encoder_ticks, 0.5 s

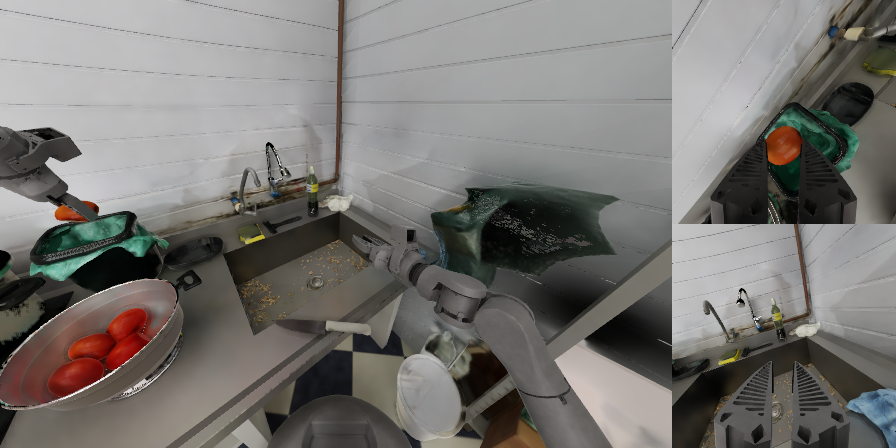R joints -65 -22 -2 -144 46 -48 -12, 560 -63 126, 86 44 -25, 38 -89 -25, 34. L joints -143 88 175 -97 -21 79 -46, 484 704 270, 44 40 -80, -10 -87 -49, 60. Base. Camera 48 25 514, 84 -1 -54, 0 -100 1
1313,1798,2020,411,2574,1505,1910,34,418,3049,4042,945,1814,2951,1523,60,0,0,2048

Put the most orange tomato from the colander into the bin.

1313,1798,2020,411,2574,1505,1910,36,556,2982,3926,1047,1499,2951,1735,58,0,0,2048
